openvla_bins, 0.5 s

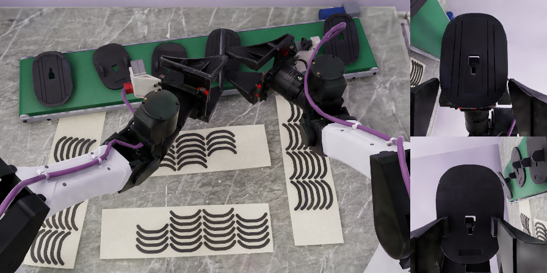R 55 -145 800, -73 -58 36, -2 54 84, 64. L 22 -116 780, 41 -75 52, 5 -55 -83, 85. Camera 863, 2 -39 -92

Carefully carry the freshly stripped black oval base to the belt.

128 128 128 128 128 128 255 128 128 128 128 128 128 195
